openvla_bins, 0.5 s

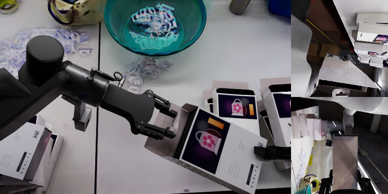R 229 117 545, -98 -14 -17, 20 -30 -93, 48. L 47 51 499, 90 40 18, 24 -79 57, 39. Camera 803, 1 -39 -92

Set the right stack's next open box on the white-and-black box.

128 128 128 128 127 128 21 130 130 133 161 166 137 115
